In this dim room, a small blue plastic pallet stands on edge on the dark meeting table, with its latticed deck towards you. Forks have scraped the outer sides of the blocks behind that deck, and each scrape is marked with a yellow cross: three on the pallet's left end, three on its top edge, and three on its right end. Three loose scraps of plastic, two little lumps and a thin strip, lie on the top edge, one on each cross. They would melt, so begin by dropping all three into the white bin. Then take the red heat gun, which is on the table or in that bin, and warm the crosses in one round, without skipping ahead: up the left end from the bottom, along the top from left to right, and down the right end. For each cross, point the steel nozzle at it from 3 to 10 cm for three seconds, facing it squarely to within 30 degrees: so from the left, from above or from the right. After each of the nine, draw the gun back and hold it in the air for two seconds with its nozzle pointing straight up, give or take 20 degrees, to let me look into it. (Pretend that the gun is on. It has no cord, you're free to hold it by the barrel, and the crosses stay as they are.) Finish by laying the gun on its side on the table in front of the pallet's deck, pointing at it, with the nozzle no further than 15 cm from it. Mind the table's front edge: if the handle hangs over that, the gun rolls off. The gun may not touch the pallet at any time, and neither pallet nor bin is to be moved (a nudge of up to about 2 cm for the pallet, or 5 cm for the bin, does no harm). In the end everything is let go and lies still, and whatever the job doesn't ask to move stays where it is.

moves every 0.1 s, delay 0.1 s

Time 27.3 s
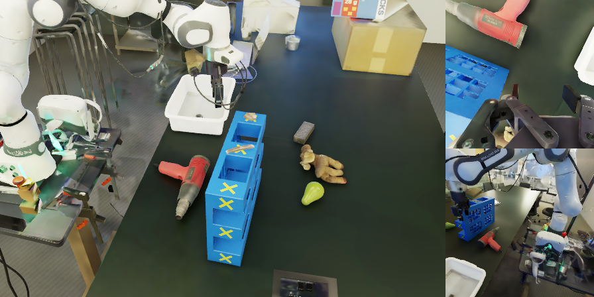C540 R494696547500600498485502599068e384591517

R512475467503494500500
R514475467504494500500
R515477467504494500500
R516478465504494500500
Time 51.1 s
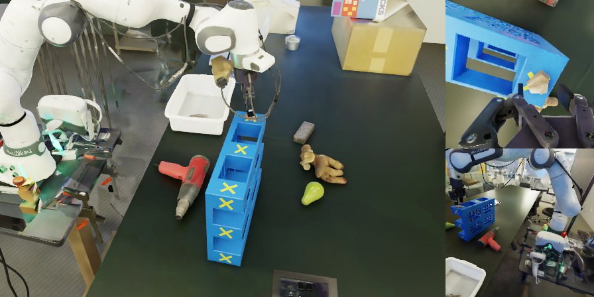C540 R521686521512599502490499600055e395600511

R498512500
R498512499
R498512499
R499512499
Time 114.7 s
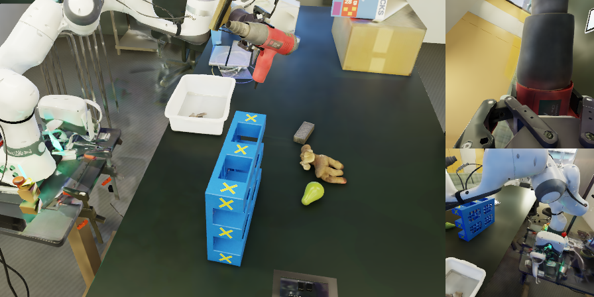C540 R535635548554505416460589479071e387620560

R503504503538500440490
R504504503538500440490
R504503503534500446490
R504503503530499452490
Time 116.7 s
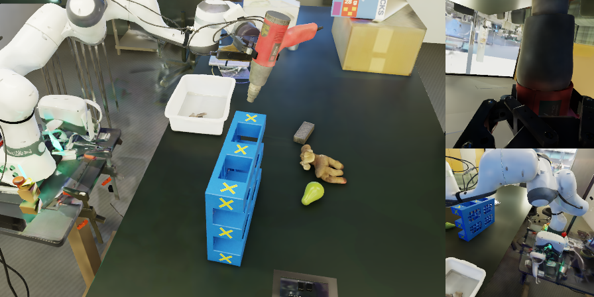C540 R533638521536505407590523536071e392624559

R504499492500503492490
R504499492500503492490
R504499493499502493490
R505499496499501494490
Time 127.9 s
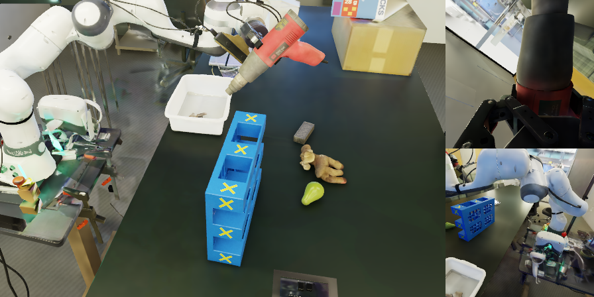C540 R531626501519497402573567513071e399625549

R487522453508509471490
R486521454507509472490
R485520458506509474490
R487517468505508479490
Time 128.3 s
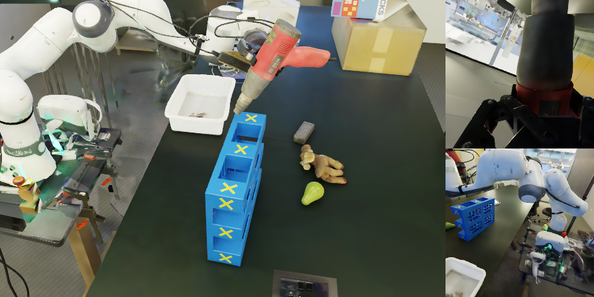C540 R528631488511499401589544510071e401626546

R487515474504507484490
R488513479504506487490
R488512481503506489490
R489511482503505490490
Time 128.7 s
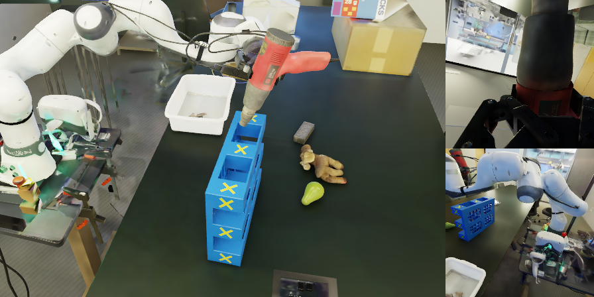C540 R526634481506499400595530505071e403627544

R490510484503505491490
R491509486503504493490
R491509487503504494490
R491509488503504494490
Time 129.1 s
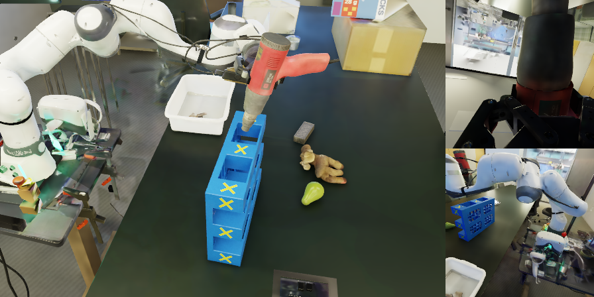C540 R525635477503500400597523503071e403628543

R491509487502504493490
R491509488502504494490
R492508490502503495490
R493507492502503496490
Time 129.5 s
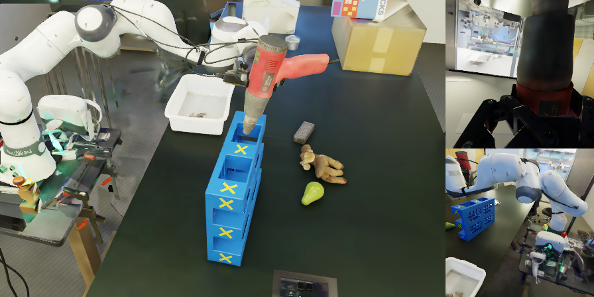C540 R524636475501500400598519501071e404628543

R494506494502502497490
R494506495503502497490
R494506495503502498490
R494506495503502498490
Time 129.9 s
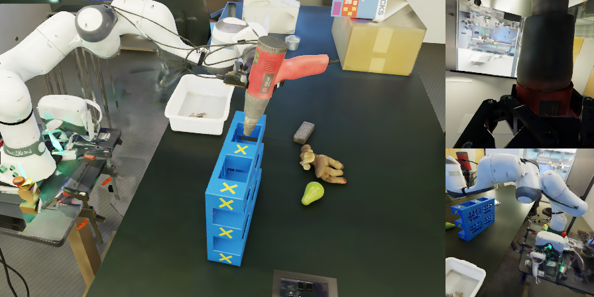C540 R524636475501500400598518500071e404629542

R494505496502502498490
R495503497
R497502498
R498501499
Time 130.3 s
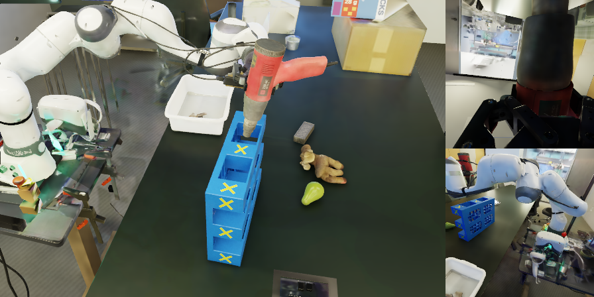C540 R522637473499501400599516499071e404628542

hold
hold
hold
hold
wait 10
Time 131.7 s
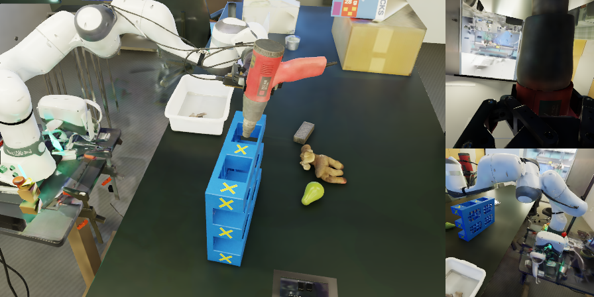C540 R522637473499502400599516499071e404628542

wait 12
R499496495500501503490
R497493489500502505490
R494486480500504513490
R492481471499505521490
R491476466499506526490
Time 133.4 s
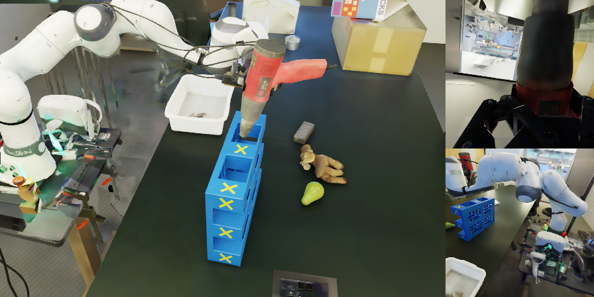C540 R521636471497502400597522497071e404627541

R491473465499506528490
R493475470499506529490
R495477476500505529490
R499483487501503535490
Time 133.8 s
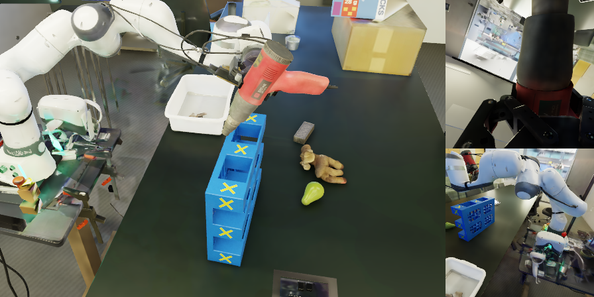C540 R517631461490502400588547493071e405625537

R502489496502501541490
R504493501504500554490
R504495503506500564490
R504494502507500571490
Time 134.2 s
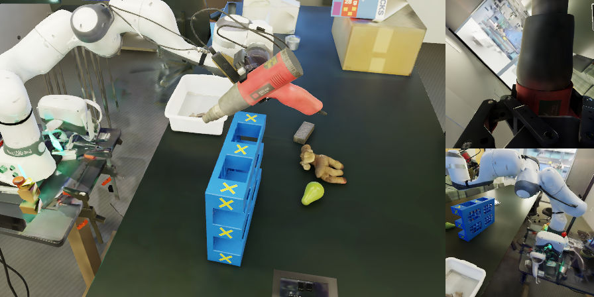C540 R517629458488501401559581494071e405625535

R504493500507500573490
R503493498507500574490
R503493497508501575490
R502493497508501575490
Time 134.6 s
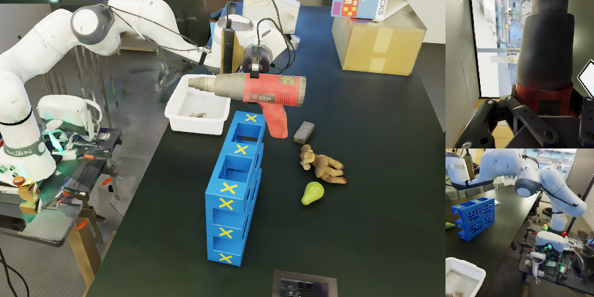C540 R517629459488501401488599503071e406624534

R503493497508501575490
R503493498508500576490
R503493498508500576490
R502493498506500561490
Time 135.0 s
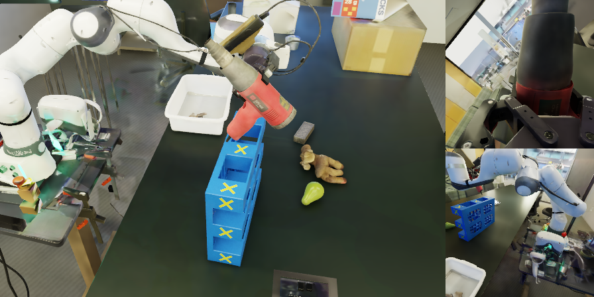C540 R517629459488502401423562511071e406623532

R502493497504501547490
R501494497501501528490
R502494497500501516490
R502495497499501507490
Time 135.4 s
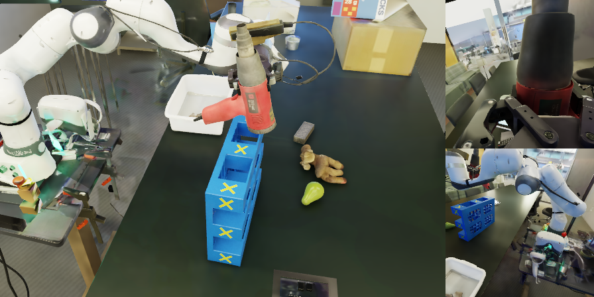C540 R517629459487501401403521513071e406623531

R502495497499501504490
R502494497
R502494497
R502495497
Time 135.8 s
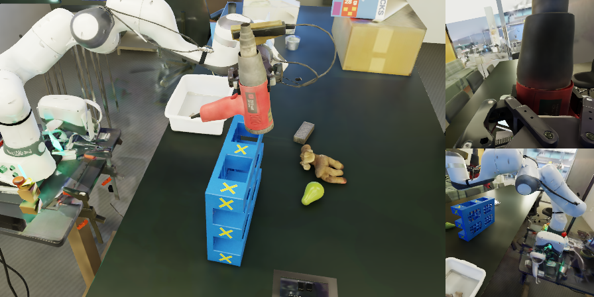C540 R517629459487501401402517513071e406623531

R502497498
R502499499
hold
R501502502
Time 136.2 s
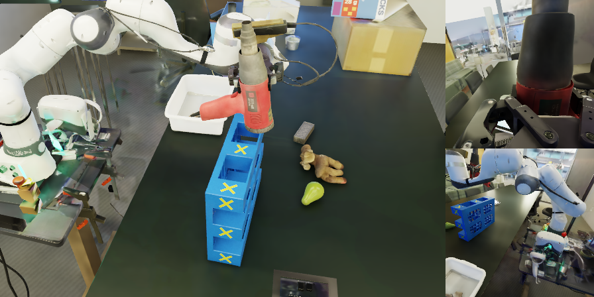C540 R517627458487501401402516513071e407623530

R501502502
hold
hold
hold
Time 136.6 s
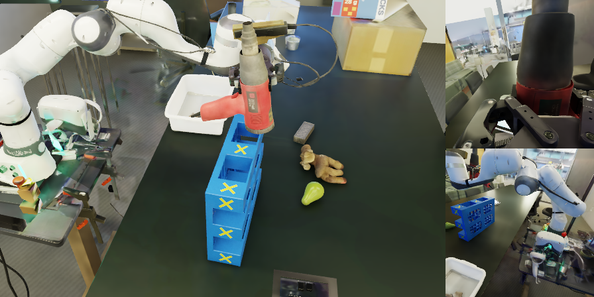C540 R518628459487500401402516513071e407624530

R499498499
R499498499
hold
hold
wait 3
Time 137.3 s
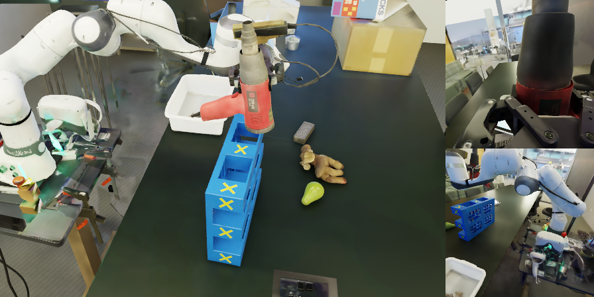C540 R518628458486500401402516513071e407624530

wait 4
R500501500499500491490
R500501500498500483490
R500501500495500463490
R500501500494499448490
R501502501493499437490
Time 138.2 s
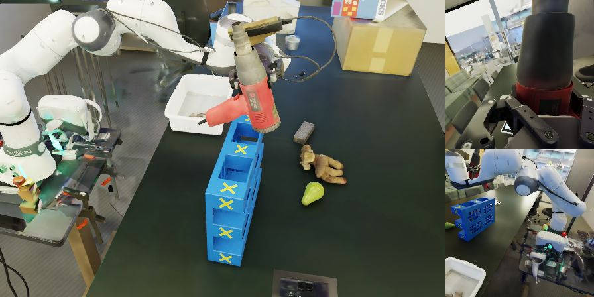C540 R518627458486499401408538512071e407624530

R501505501493499433490
R501507500493499432490
R502508500493499431490
R503508499492498430490
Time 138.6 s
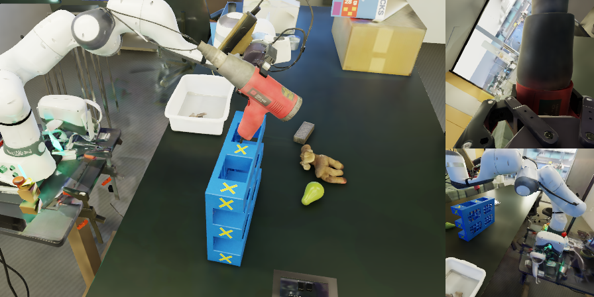C540 R517626458486499401451587506071e407624531

R503508499492498430490
R503508499492498430490
R503508499493498430490
R502508499494498437490
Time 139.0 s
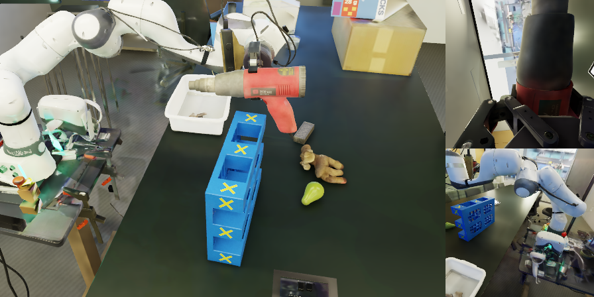C540 R517625459487499401520598496071e407625532

R502508499495498444490
R499510492496500455490
R496513484497501463490
R492517473498504468490
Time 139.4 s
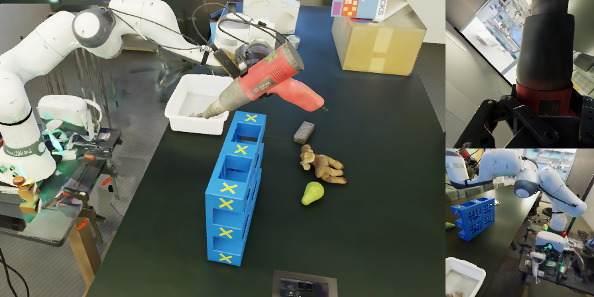C540 R517625458486499401568572490071e407626532

R489519465499505470490
R488521460499506471490
R487521457499507471490
R488521457498507472490
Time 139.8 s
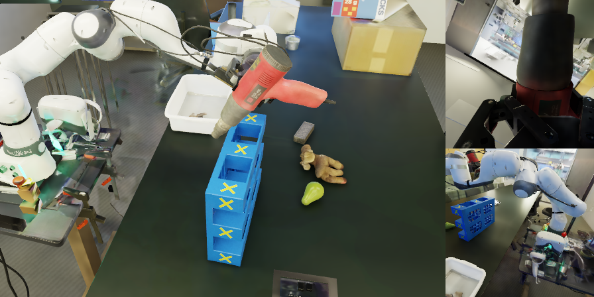C540 R512628450480500402586549483071e408626530

R489521460498506474490
R493518470498504480490
R495516476499503484490
R496515480500503487490
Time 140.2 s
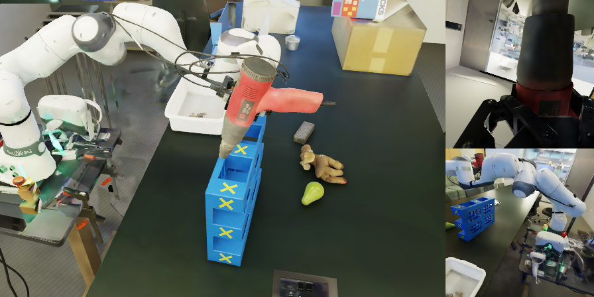C540 R508632439473501404593527475071e409627526

R496514482500503489490
R497513483501502491490
R498512485501502492490
R500510488501501494490
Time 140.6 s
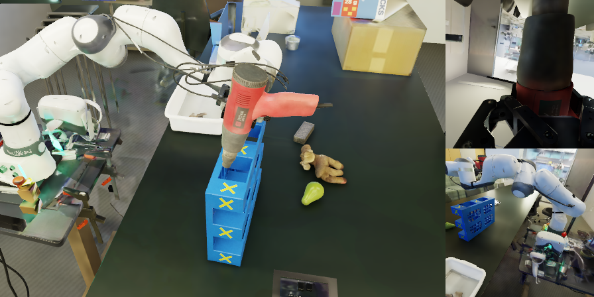C540 R506634434470502404594517471071e410628524

R500510489501501494490
R500510489501501494490
R500510488501501494490
R501510488501501494490
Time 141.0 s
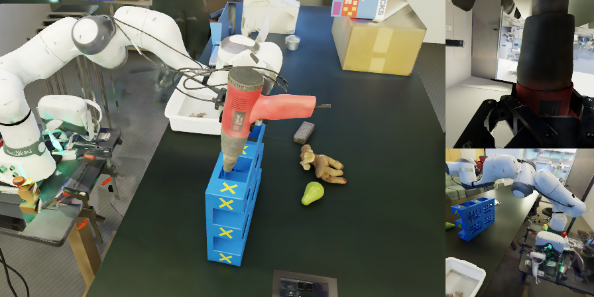C540 R505635432469503405594513470071e410628523

R502509490501501495490
R503508493501500497490
R504507495
R504507497
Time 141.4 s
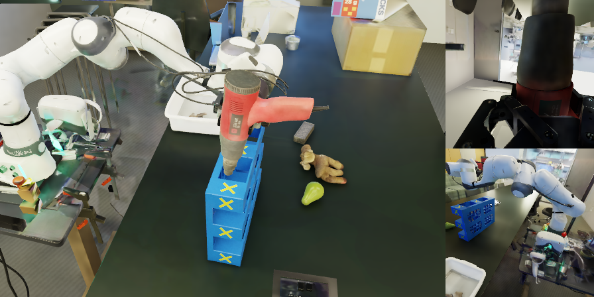C540 R504635430468503405594511468071e410629522

R504507497
R505506497
R504504497
R503502497
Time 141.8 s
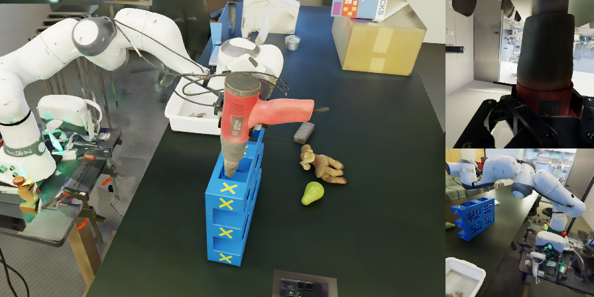C540 R505637430468505405594510469071e411629522

R501500498
hold
hold
hold
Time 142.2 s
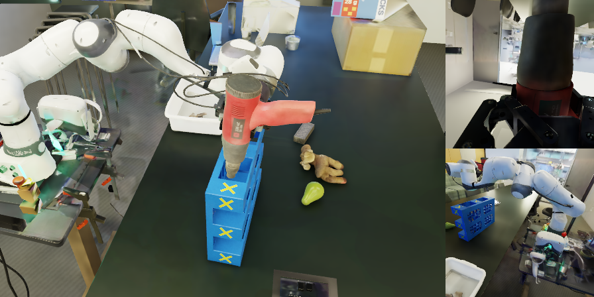C540 R505637429469505405595509469071e411630522

hold
hold
hold
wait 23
R495497494501502502490
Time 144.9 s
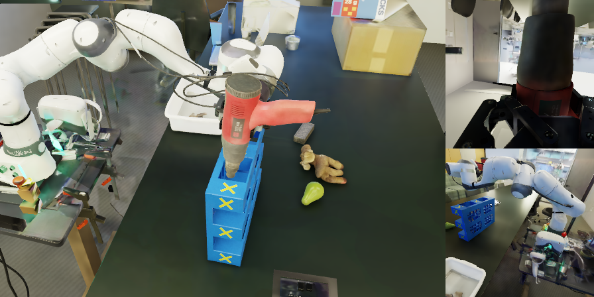C540 R505637429468505405595509469071e411629522

R489495489503504504490
R480490480506506511490
R474486474509508516490
R477488476508507514490
R479488478508507513490
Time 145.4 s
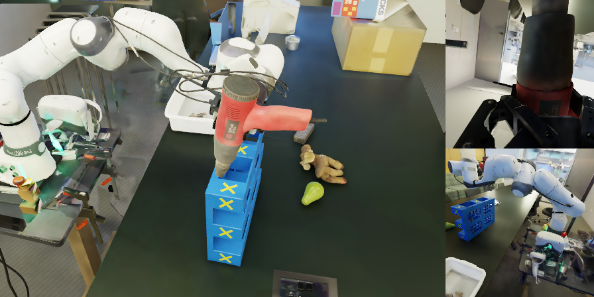C540 R500635425463506407592520465071e410628520

R481491482508506512490
R484493486508506511490
R487494488507505510490
R491496492506504507490
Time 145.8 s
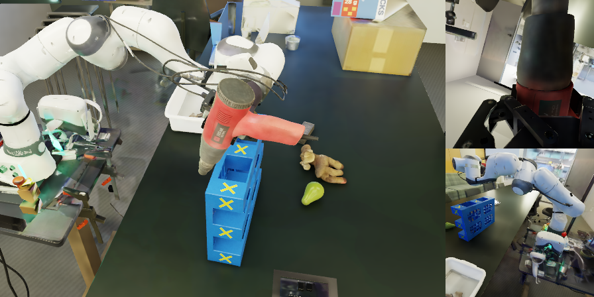C540 R494631419457508410586534462071e410626517

R494496493506503507490
R496497495506503507490
R496496495506502508490
R497496494506502508490
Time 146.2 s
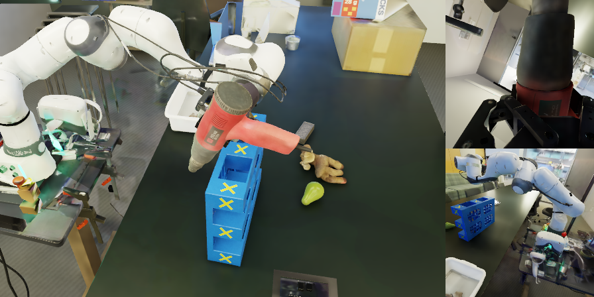C540 R491630417454509412582543462071e410625515

R496496493506502508490
R497496494505502507490
R499496496511500517490
R501497498517498528490
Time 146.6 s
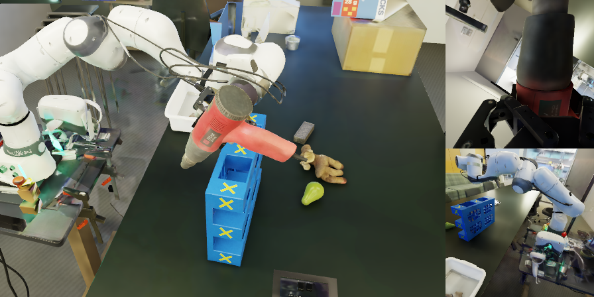C540 R489630415452510413577552464071e410625514

R502497499525496544490
R503496500531494555490
R503494499534493563490
R502493498535492566490
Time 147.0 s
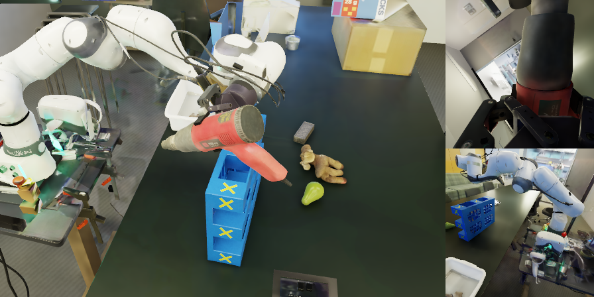C540 R489631415452513413548587486071e410624513

R502492497536492568490
R501492497537492569490
R501492497536492567490
R501492497526494550490
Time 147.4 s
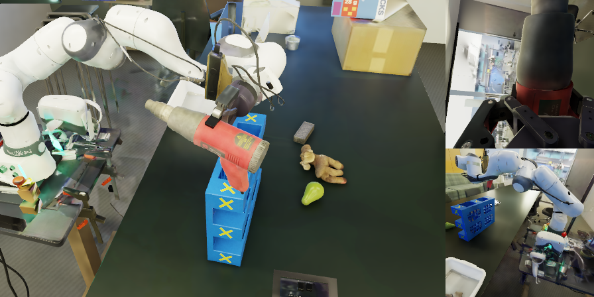C540 R490631415451513414483596524071e410624511

R501492497526494550490
R500492497529494555490
R500492497533493562490
R500492497528495553490
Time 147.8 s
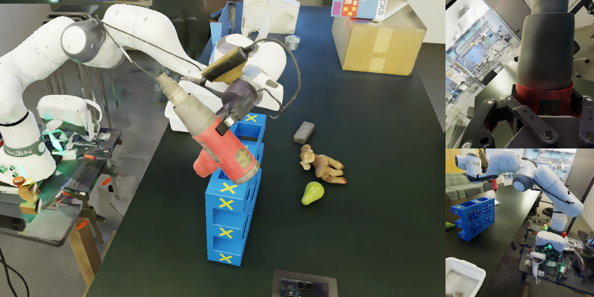C540 R490632415451513414435560546071e410624510

R500492496521496542490
R500492496512498525490
R500492496505500513490
R499492496501501506490
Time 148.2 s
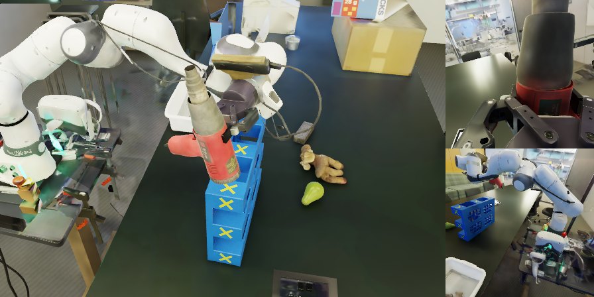C540 R490632415451512414416519551071e410624509

R499492496500501503490
R500492496
R500493496
R500494496
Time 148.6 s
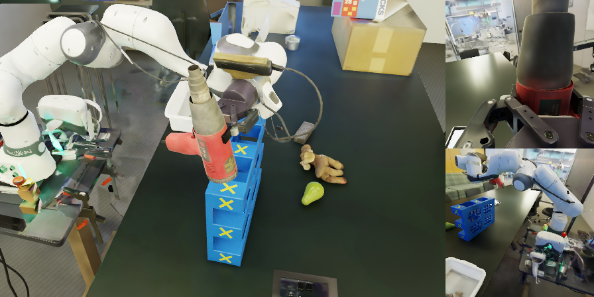C540 R490631415450512414415515551071e410624509

R500496497
R501498499
R502500501
R502501502
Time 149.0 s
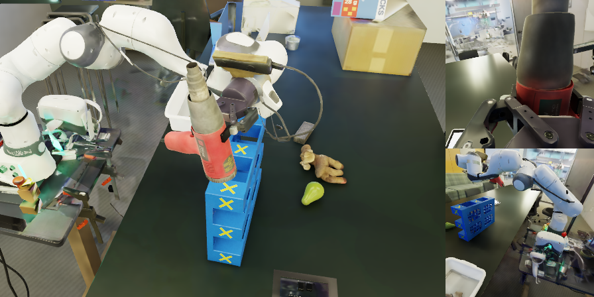C540 R489629414450512414416515552071e410624507

R502502502
R501502501
hold
hold
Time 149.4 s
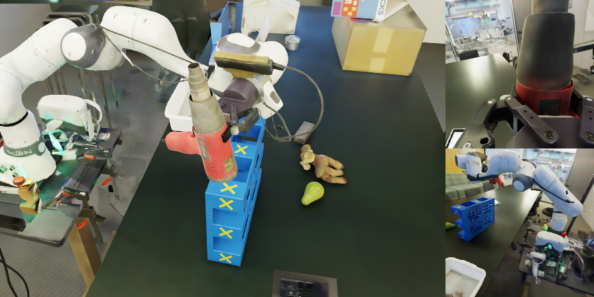C540 R490630414450511414415515551071e410625507

hold
R499498500
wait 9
R500501500500500495490
R500502499499500490490
R500505498499501483490
